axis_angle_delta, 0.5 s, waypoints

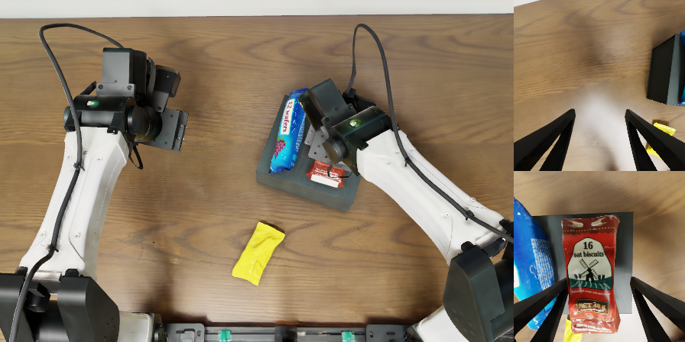R 348 -106 127, 33 -11 -94, -35 -94 -1, 81. L 373 219 185, 40 -10 -91, -24 -97 0, 66. Camera 32 31 899, 34 2 -94, 1 -100 -2

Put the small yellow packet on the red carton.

right position: -7.0 5.8 3.9; rotation: 0.16 0.81 -0.56 3.5; gripper: 7.6
left position: 0.0 0.0 0.0; gripper: 6.6
